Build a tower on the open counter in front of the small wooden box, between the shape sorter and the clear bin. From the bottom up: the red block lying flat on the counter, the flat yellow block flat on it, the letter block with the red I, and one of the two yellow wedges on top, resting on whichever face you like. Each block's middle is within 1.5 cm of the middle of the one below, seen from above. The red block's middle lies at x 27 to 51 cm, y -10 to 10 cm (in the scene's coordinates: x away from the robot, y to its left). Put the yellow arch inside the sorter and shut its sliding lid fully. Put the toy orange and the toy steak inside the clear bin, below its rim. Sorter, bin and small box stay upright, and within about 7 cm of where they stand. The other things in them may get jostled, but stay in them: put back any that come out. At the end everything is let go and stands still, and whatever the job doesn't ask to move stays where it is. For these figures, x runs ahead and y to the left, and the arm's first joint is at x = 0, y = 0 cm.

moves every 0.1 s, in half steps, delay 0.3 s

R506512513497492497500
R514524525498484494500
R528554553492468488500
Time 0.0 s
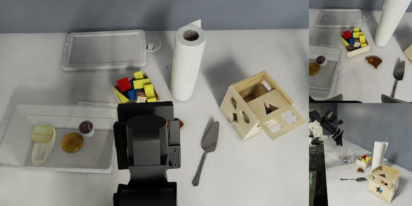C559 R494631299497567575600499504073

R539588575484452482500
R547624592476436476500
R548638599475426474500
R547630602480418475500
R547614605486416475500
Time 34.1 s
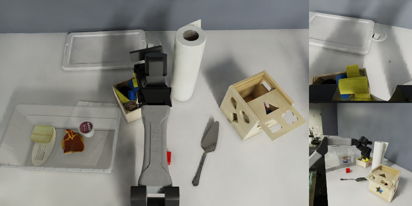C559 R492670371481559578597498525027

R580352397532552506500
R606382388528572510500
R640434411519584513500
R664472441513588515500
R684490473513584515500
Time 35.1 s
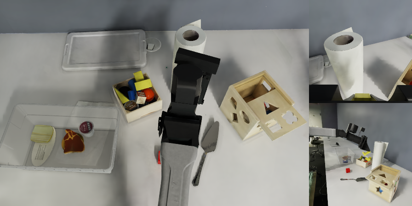C559 R528639351534534587592504462027

R660468506522558507500
R644478509521552506500
R618496522517538504500
R599512530513530502500
R571514526508520501500
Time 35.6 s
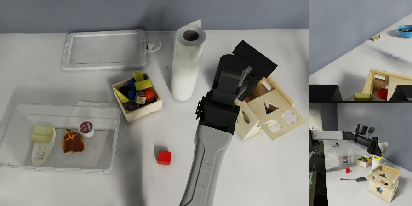C559 R563638354565529570570514430027

R548510519507514499500
R529494506506508498500
R519482497506506498500
R515478492506506498500
R515478492506506498500
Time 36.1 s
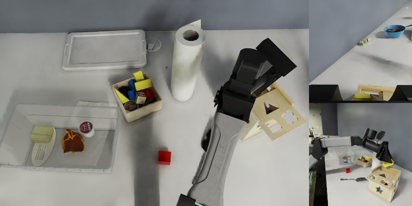C559 R578643360574527562559519422027

R515480492504506499500
R515480492504506499500
R512484492504504499500
R507498496
R501506499
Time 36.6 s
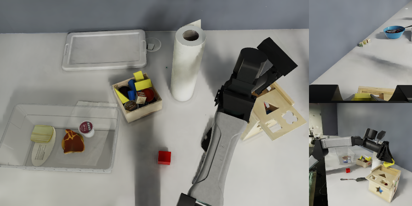C559 R579642360575525562559520421027

R499506501
R499506501
R499506501
R499506501
R499506501
R499506501
R499504501
hold
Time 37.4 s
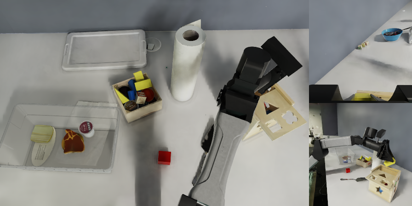C559 R580640359576524561557521421027

hold
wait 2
R500514500497500500500
R500526500494500502500
R499550499487500503500
R499558499487498503500
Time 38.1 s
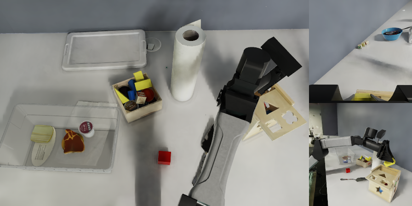C559 R580641360576524561557520421027

R500562500486498502500
R497546497489498502500
R499510499
R499496499
R497476497
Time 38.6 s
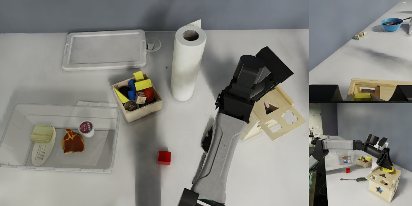C559 R580654360575532558556516419027

R495462494503498495500
R503456479503498495500
R511450464505498493500
R519452440503498495500
R529440427507498493500
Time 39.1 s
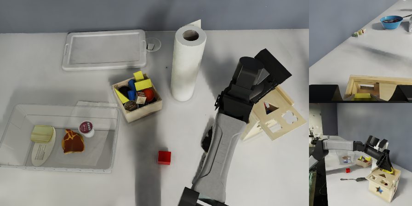C559 R580656360574533558556515419027

R527440431507498493500
R525450441505498493500
R514466464502496496500
R504480483499496496500
R491474508
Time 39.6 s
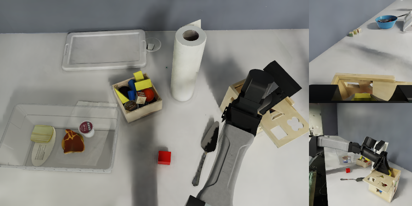C559 R585657350575533557556515418027

R483474523
R478482535496496498500
R476494548493498501500
R477514544486498505500
R484528533483498507500
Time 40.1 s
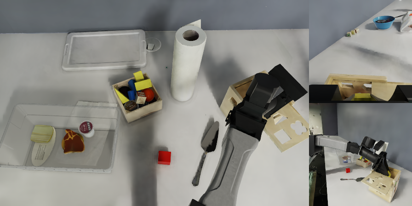C559 R586657348575534557556514418027

R493520519488500505500
R499504514493502501500
R498490510
R498488510
R494486508
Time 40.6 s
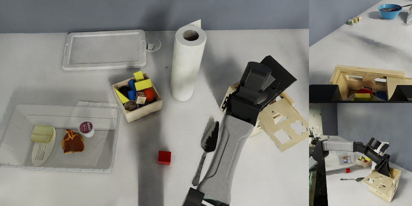C559 R583663354572545553557507418027

R494486508
R494486508
R494488508
R493490507
R496494504
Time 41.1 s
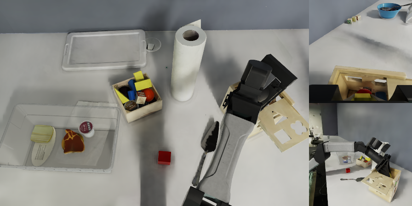C559 R584663354572546552556506417027

hold
hold
hold
hold
hold
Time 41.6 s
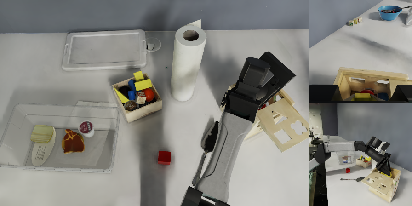C559 R582662355572545553556506418027

hold
hold
R501498499501500501514
R501498499501500501511
R501498499503500500507
hold
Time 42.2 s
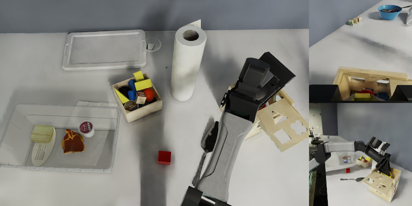C559 R582662355572545552556506417027

hold
R498502494
R497496497
R495450494509498495500
R492412491516500491500
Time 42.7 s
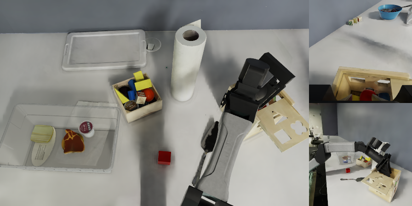C559 R583664356572545552556506417037

R497372484525498486500
R503342476532496482500
R524368439521484484493
R546410406505472490493
R572466376486462493487
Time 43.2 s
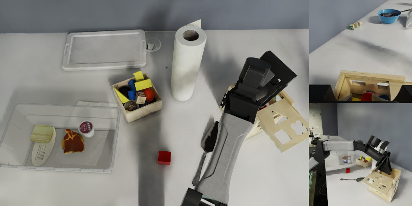C559 R582656355574539555556510418037

R585500369479454494495
R577522376475446496487
R564526388473438497495
R548512397476436497490
R544488405483436493500
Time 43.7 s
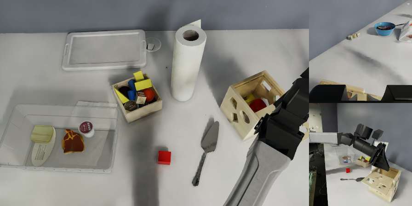C559 R597644333567537565566510426018

R538482437494444487500
R532510461497450487500
R512556492493462495500
R499580517494472500500
R494580524494482502500
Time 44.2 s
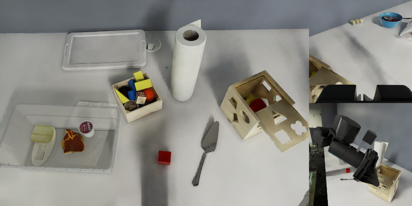C559 R611646308546548575584503446004

R493576519494488505500
R493548517497492503500
R496534514499492501500
R496526511497494503500
R498518510497494500500
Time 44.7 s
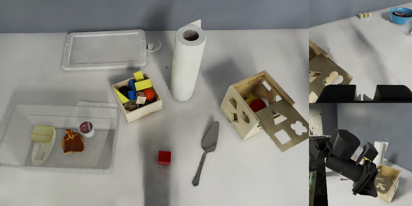C559 R611656307538550578589502455004

R499516511
R499516511
R499516508
R501512507
R501504504
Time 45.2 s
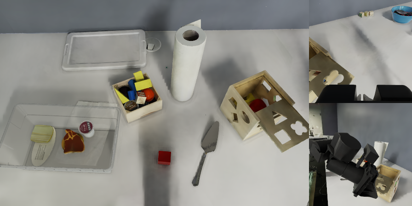C559 R611658308536550579590502457004

R501496501
R501492501
R500492500
R500492500
R500496500
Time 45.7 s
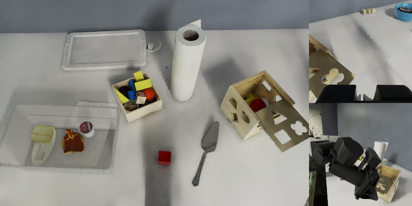C559 R611661309534551579591502459004

R500496500
R500496500
R500496500
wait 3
R488498513501496499500
R477496528501494499500
R457498548501488499500
R444496560501484499500
R439498561500484500500
R440498559500484500500
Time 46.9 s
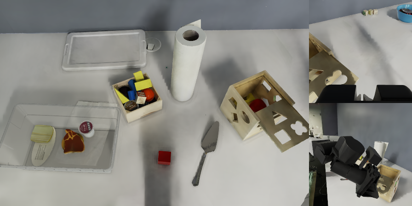C559 R609660311533551580592502461004

R441498554500486500500
R442498552500486500500
R452500542500488500500
R461498534501490499500
R469496528501492499500
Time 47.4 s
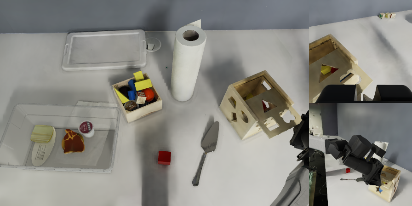C559 R597660324524550583596502471004

R470496526501492499500
R473496524501494499500
R475496522503494500500
R479496519
R482498516503496500500
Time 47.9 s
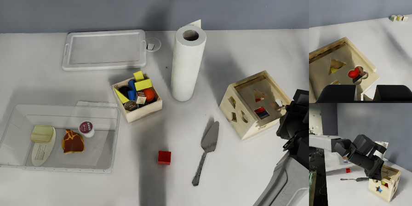C559 R589659330519550584598501478004

R488498511
R491500505
R494500502
R494502502
R494502502
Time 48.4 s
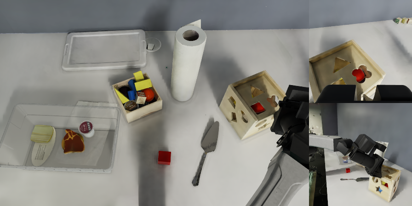C559 R586659333516549585598501481004

R494500502
R496504501
R496504498
R496504498
R496504498
R495504497
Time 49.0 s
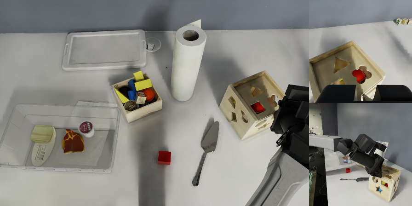C559 R586659334516549586598500481004

R495504497
R496504498
R503468482504502496500
R509432468509506492500
R484398458519504486500
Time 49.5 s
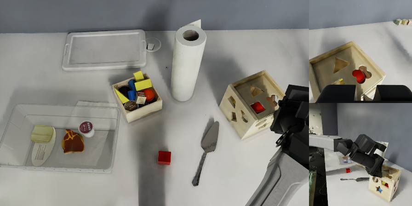C559 R586659334516548586598501481004

R458368452528500481500
R419358454537494478500
R392364462540488478500
R371394475535482485500
R357422493529478490500
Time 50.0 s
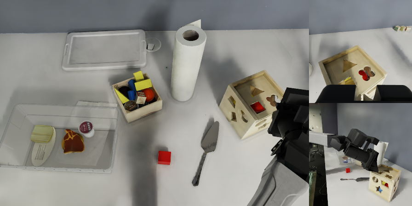C559 R582652330517543588598499481004

R359462515519478497500
R361490530510480499500
R369520551497482503519
R380538563489486502519
R395544571484490500521
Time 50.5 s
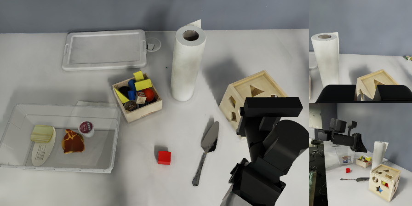C559 R551632328506518598600491496004

R406560581479492500510
R411566589477494501519
R413552592480494499511
R411538592485494498519
R409532596486494496511
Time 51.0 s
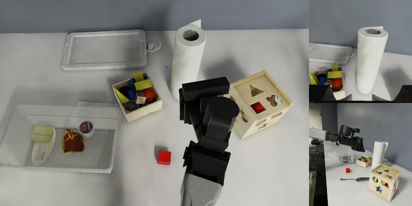C559 R522640339487526596599495515038

R416536593487494498520
R424540589486494499512
R448546580490496501507
R468546576494496502500
R493536559
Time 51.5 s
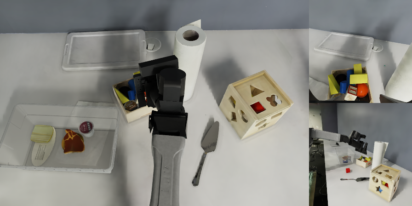C559 R493655356472544585595502530071

R506526546499502501500
R509508532
R510492526
R510488520
R510490518
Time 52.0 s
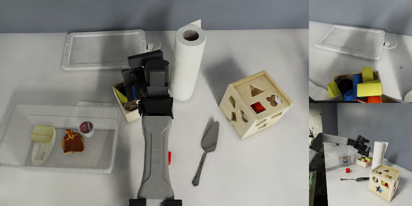C559 R486666366468549581594506534074

R510496518
R510496518
R509498513
R509500508
R508500503
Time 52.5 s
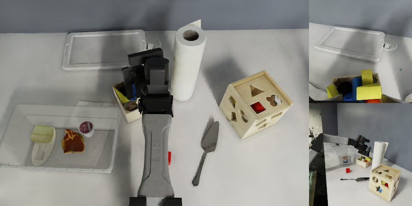C559 R486665367467548581594506534074

R505500503
hold
hold
hold
hold
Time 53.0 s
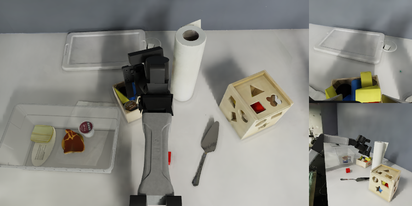C559 R486665369467548582594506534074

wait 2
R505508514503502497500
R505516530506502498500
R505522539506502498500
R505524539
R503512524
R501500513
R501490504
